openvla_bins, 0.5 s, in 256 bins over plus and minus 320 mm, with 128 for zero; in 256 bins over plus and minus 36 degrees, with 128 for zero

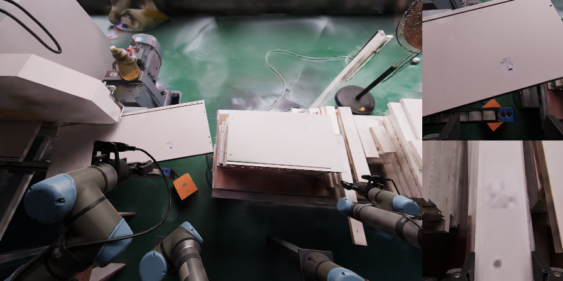R 816 253 962, 9 -8 99, 99 8 -8, 59. L -265 77 587, 6 -10 99, 99 9 -5, 88. Camera 1150, -4 -40 -92

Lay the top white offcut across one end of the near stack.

127 114 96 128 128 128 58 128 128 128 128 128 128 255
